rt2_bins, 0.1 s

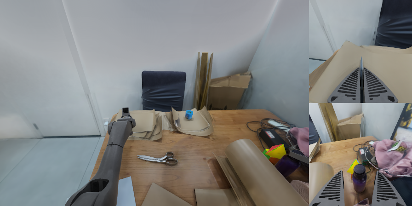R 363 -619 184, 77 -26 -58, -32 -95 0, 94. L 754 217 43, 79 16 -59, 19 -98 -1, 7. Base. Camera 48 25 657, 84 0 -54, 0 -100 0

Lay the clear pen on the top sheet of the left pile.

0 128 128 128 128 128 128 55 128 128 128 128 128 128 255 128 128 128
